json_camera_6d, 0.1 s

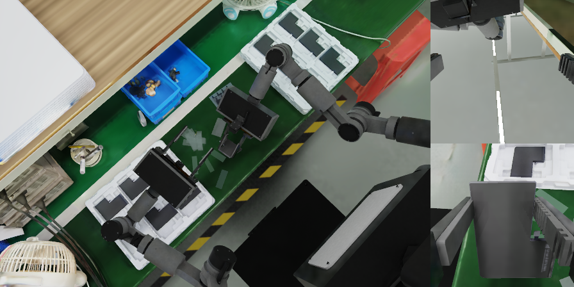R 37 19 1077, -39 78 49, -78 -56 28, 43. L -49 -8 968, 64 -76 -7, -76 -65 10, 86. Camera 1187, 0 -25 -97
{"right": {"position": [0.037, 0.019, 1.077], "rotation": [-0.498, 0.271, -0.824, -0.776, -0.563, 0.284], "gripper": 0.043}, "left": {"position": [-0.049, -0.008, 0.968], "rotation": [0.119, 0.006, 0.993, -0.758, -0.646, 0.095], "gripper": 0.086}}

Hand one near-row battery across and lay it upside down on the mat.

{"right": {"position": [0.074, 0.007, 1.144], "rotation": [-0.683, 0.493, -0.540, -0.709, -0.624, 0.328], "gripper": 0.031}, "left": {"position": [-0.049, -0.008, 0.969], "rotation": [0.119, 0.007, 0.993, -0.758, -0.646, 0.095], "gripper": 0.086}}
